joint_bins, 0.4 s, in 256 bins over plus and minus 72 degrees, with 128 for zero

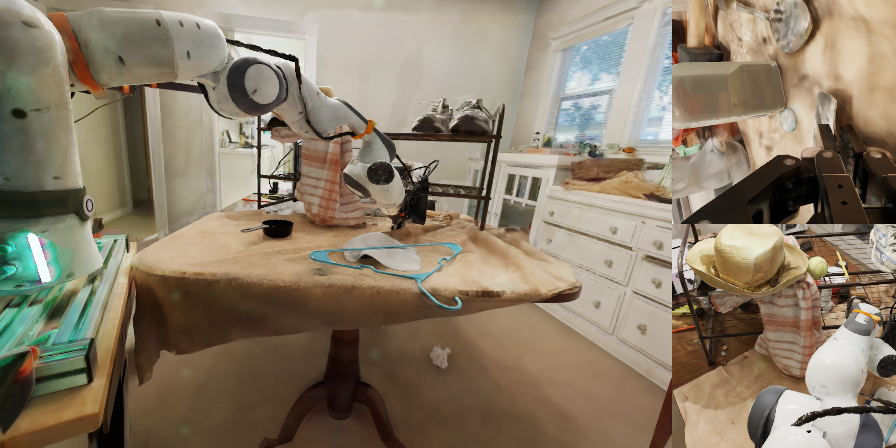R joints 10 76 -2 -52 97 158 155, 893 157 20, 70 46 -54, -40 -37 -84, 6. Camera 174 -644 256, 48 85 -24, 88 -48 6

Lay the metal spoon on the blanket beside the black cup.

123 119 132 115 145 134 113 0
